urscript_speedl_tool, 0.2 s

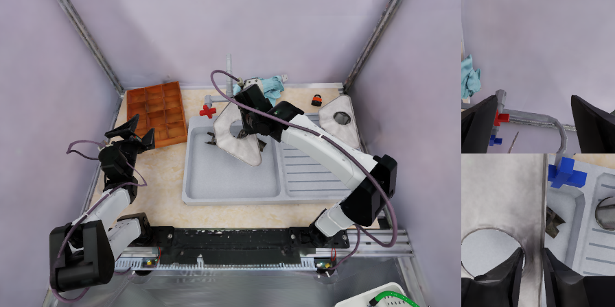R 51 617 457, -11 69 72, 98 -5 20, 23. L -326 626 470, -2 2 100, -28 -96 2, 79. Camera 855, -3 87 49, 100 3 0

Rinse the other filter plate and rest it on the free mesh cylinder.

speedl(in_tool([0.058, 0.002, 0.057, -0.14, 0.01, 0.13]), a=5) # right
rq_move(254) # right
speedl(in_tool([0.000, 0.000, 0.000, 0.00, 0.00, 0.00]), a=5) # left
rq_move(22) # left
